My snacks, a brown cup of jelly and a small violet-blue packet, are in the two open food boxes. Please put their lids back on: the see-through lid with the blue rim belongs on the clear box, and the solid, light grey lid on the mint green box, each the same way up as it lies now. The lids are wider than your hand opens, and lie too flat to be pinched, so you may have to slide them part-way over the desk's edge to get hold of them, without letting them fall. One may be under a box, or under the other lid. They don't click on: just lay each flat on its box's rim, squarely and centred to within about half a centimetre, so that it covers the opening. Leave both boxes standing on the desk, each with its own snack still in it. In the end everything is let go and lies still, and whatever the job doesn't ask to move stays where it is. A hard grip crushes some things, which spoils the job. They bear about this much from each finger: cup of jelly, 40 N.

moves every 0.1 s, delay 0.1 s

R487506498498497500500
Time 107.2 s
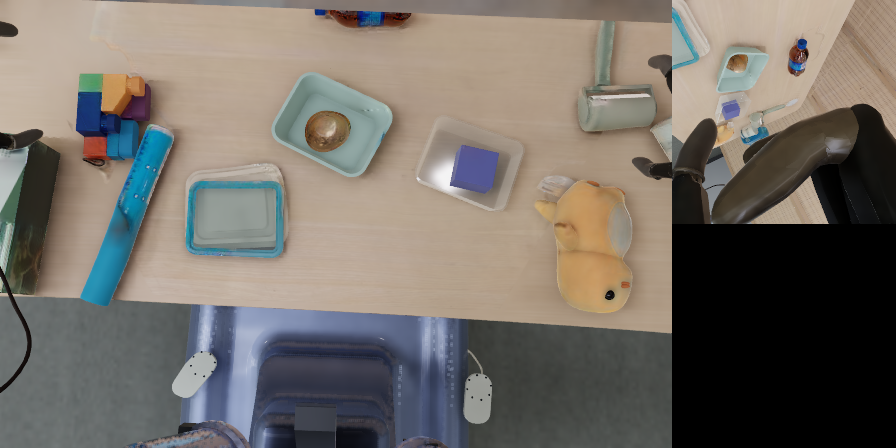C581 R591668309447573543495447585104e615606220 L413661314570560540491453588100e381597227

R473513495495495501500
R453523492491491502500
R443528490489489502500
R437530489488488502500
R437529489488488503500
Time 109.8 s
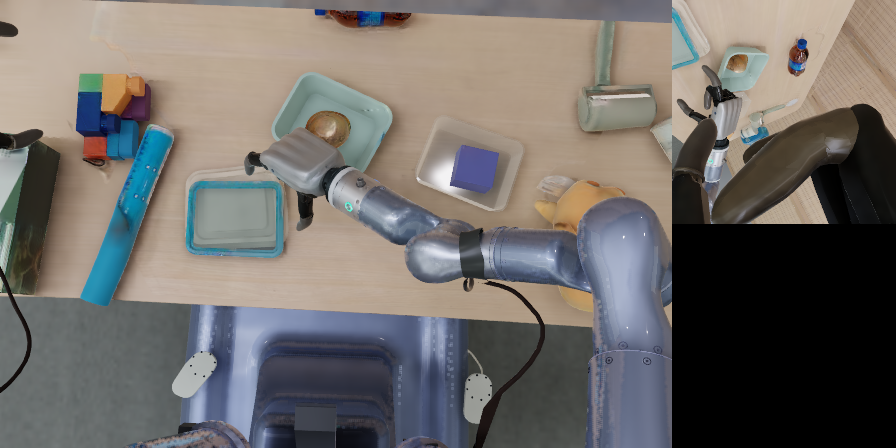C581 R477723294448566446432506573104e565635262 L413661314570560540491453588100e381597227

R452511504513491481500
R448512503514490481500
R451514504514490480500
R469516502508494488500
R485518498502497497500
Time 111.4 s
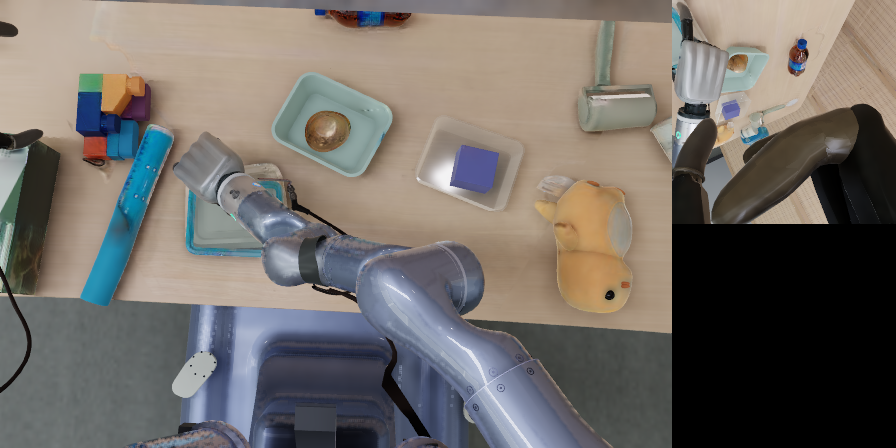C581 R454736296483588456424516563104e523633258 L413661314570560540491453588100e381597227

R506499491501498500500
R510500486500496500500
R513500483500496500500
R514500481500496500500
R514500481500496500500
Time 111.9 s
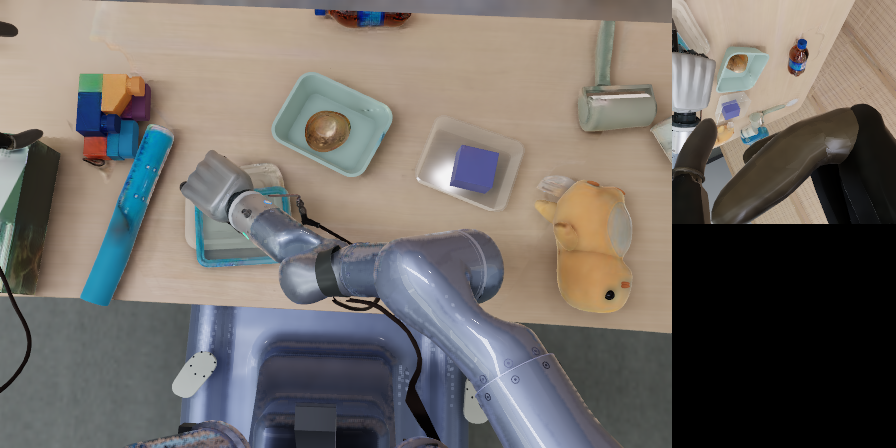C581 R458735288485588456420516558104e528632261 L413661314570560540491453588100e381597227

R516500482500496500500
R516500483501496500500
R516500485501496500500
R515500486500496500500
R513500489
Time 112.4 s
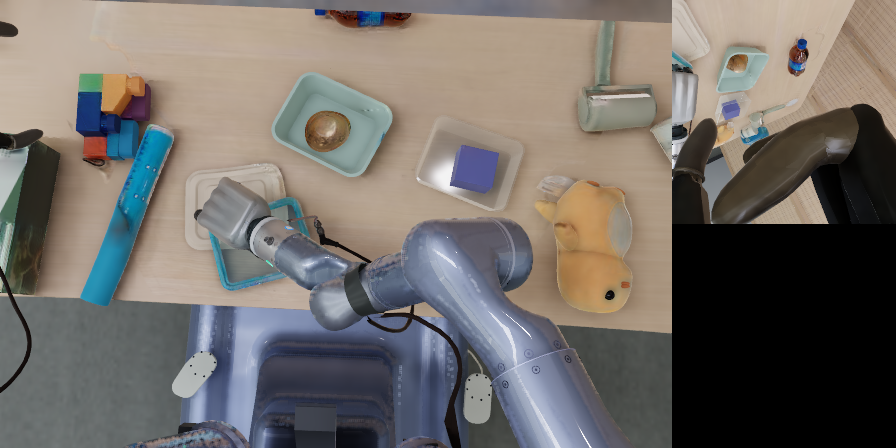C581 R464735280487588455417515553104e533631263 L413661314570560540491453588100e381597227

R511501491500498499500
R506501495
R503501499
R502501500
R502501500
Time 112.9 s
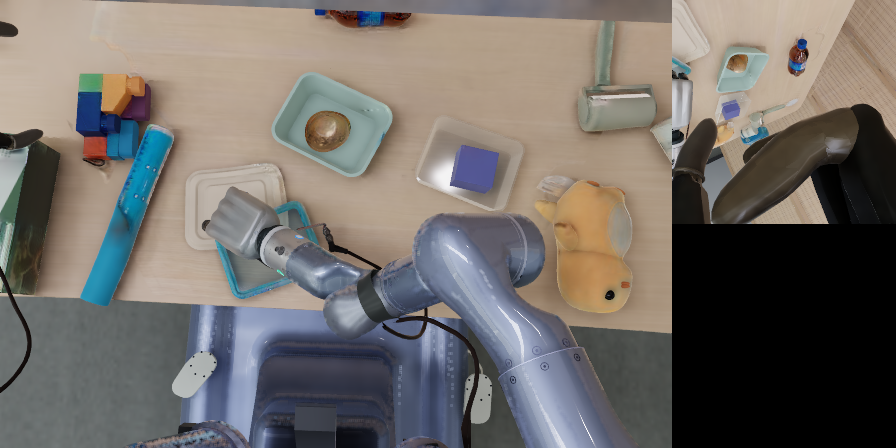C581 R467735277489588455415515551104e535630264 L413661314570560540491453588100e381597227

R502501500
R502501500
R502501500
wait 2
R500502501
R498502503
R502503500
R506502495500499500500
R516502489500497500500
R524502485499495500500
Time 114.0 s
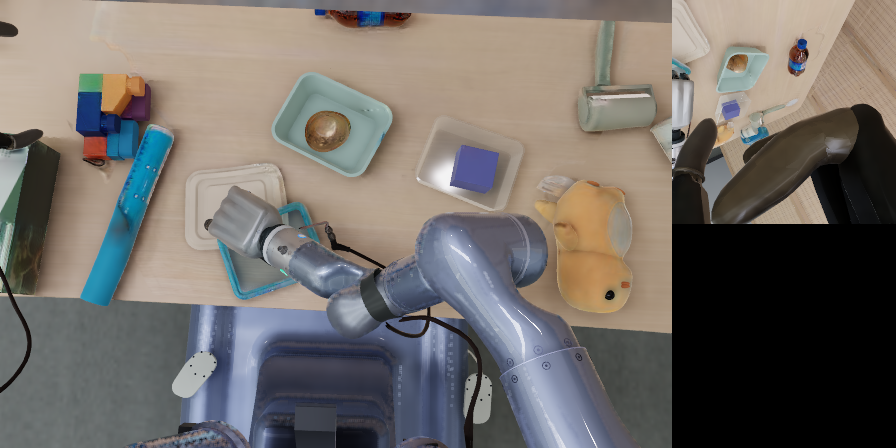C581 R470736277490589456414515549104e537631265 L413661314570560540491453588100e381597227

R523502487499496500500
R519502490499497500500
R515503492
R513504493499498499500
R511505493
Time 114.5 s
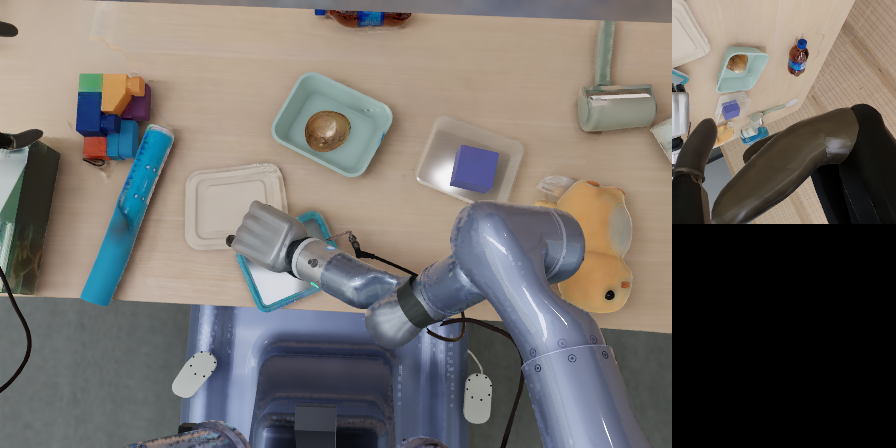C581 R478736272492589455412514544104e544631266 L413661314570560540491453588100e381597227

R511506494499498499500
R509504496
R512505495500498500500
R509504496
R504502498
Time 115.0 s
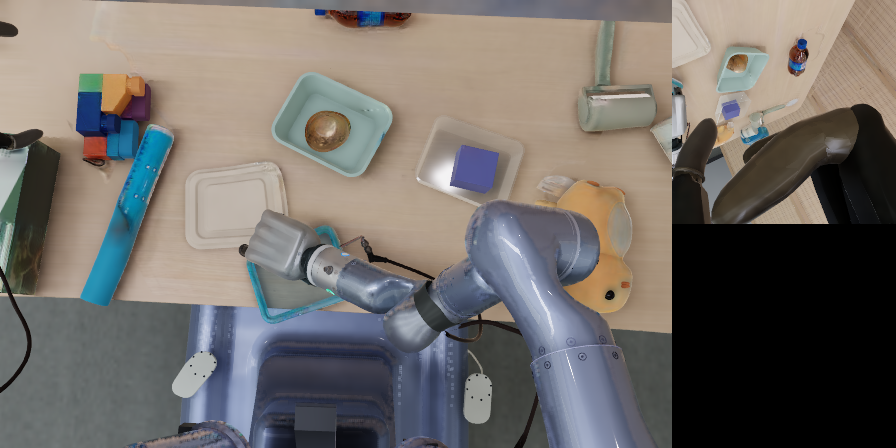C581 R482738270493589455410514542104e547632266 L413661314570560540491453588100e381597227

R502501498
R502502498
R501502499
R501502499
R501501499
